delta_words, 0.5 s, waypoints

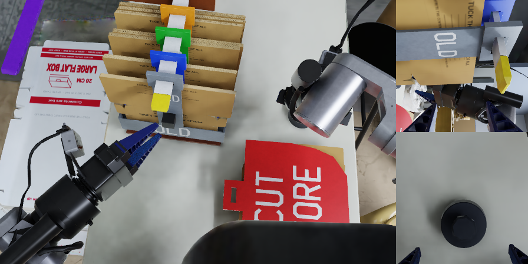R 248 808 364, 14 91 40, 93 1 -36, 84. L -78 659 251, 69 0 73, -1 -100 1, 49. Camera 891, 0 93 36, 100 0 0

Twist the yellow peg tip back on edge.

R right 0 open 1 L right 9 up 46 away 15 cw 9 tipleft 1 open 1
